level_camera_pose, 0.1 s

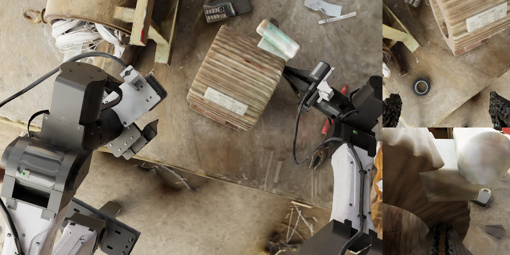R 225 849 151, -77 21 61, 62 2 78, 8. L -77 667 57, 41 85 33, 64 -1 -76, 79. Camera 967, 2 100 3, 100 -2 0
R556712288423521561562502578008 L481667264541585533564499424079

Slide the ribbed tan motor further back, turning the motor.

R548712288417519553554502584008
